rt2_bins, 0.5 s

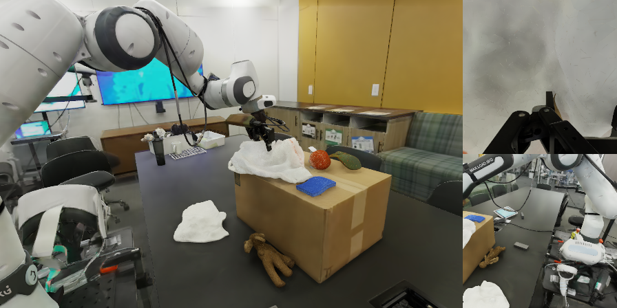R 734 351 342, 28 7 -96, -25 97 0, 51. Camera 279 -438 607, 35 89 -30, 92 -38 -7

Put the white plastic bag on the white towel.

0 128 128 128 128 127 128 255
